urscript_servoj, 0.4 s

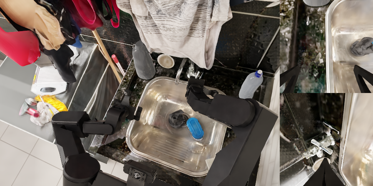R joints 74 171 -38 -90 115 23 -26, 592 -29 86, 75 22 -62, -65 7 -76, 0. L joints 43 -51 -67 134 33 72 -81, 375 228 66, 59 -1 -80, -2 -100 0, 99. Camera 90 -139 1029, 34 33 -88, 37 -91 -19
servoj([1.2858, 2.9795, -0.6599, -1.5644, 2.0009, 0.4015, -0.4519]) # right
rq_move(255) # right
servoj([0.7558, -0.8851, -1.1680, 2.3400, 0.5819, 1.2624, -1.4092]) # left
rq_move(3) # left

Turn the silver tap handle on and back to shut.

servoj([1.2952, 2.9770, -0.6707, -1.5539, 2.0267, 0.4066, -0.4618]) # right
